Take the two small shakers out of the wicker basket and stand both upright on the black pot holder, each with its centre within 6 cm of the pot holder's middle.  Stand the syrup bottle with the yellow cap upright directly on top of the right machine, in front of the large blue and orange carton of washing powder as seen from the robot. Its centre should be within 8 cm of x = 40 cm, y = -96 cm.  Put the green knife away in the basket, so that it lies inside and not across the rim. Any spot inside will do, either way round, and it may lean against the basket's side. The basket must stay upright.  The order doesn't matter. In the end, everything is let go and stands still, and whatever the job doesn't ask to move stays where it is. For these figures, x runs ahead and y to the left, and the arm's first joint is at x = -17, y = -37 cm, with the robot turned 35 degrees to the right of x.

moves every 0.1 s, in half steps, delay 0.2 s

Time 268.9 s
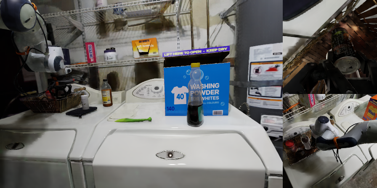C510 R360544504484594530412500452041e391448373

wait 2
R500484496
R500468494
R499432492
R500400487
R498380477496504501490
R499372464494504502490
R512388436493514503490
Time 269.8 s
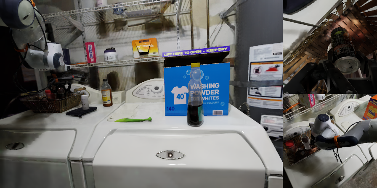C510 R360534505484593533412502452041e391444371

R526410409492522501490
R551442372490536502490
R570462344490548502490
R597474353494556500490
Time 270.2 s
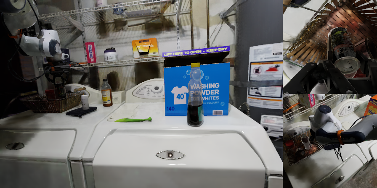C510 R362519500486593534409501459041e390434363

R619480368496562500490
R626492397497560499490
R621502425497558499490
R598538448498554501490
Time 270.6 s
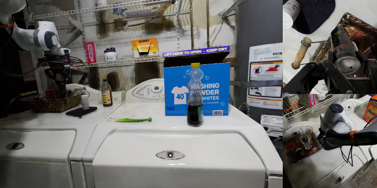C510 R377516485495594535401500485041e390423351

R580570464498552501490
R552600474497546499490
R532618482497540499490
R509614490500528500490
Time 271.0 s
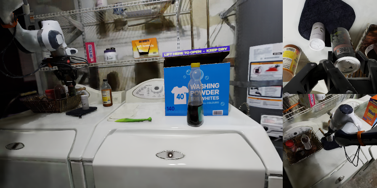C510 R392522480503594534401499511041e391421348

R500604496500520500490
R499578496500512500490
R499554498499508498490
R499530498
